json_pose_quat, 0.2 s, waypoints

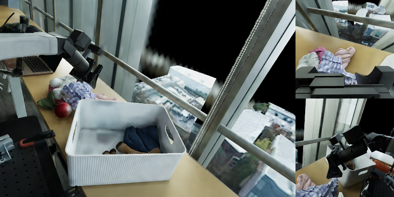R 524 287 171, 64 32 -70, 44 -90 -1, 72. Camera 272 -377 537, 62 62 -48, 77 -59 23
{"arm": {"position": [0.524, 0.287, 0.171], "rotation": [0.092, -0.898, -0.208, -0.378], "gripper": 0.072}}

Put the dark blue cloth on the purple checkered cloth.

{"arm": {"position": [0.553, 0.176, 0.241], "rotation": [0.047, -0.898, -0.061, -0.433], "gripper": 0.074}}
